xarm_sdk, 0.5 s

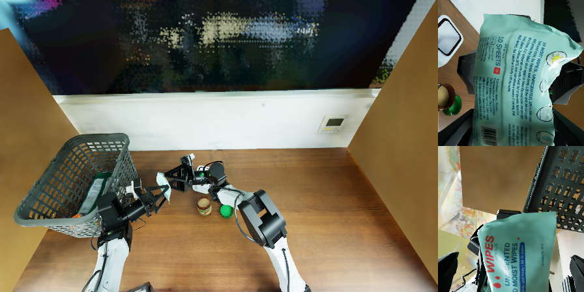R 363 198 274, -20 96 18, 19 22 -96, 94. L 316 204 265, 67 -74 -11, -8 -22 97, 66. Camera -48 -7 894, 69 1 -73, 0 -100 -2
right.set_servo_cartesian([362.6, 197.9, 274.1, -79.2, -12.9, 9.2])
right.set_gripper_position(797)
left.set_servo_cartesian([316.4, 203.6, 264.9, 96.4, -12.0, 40.8])
left.set_gripper_position(559)

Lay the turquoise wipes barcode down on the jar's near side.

right.set_servo_cartesian([361.7, 218.9, 277.9, -79.1, -14.4, 8.1])
right.set_gripper_position(810)
left.set_gripper_position(376)
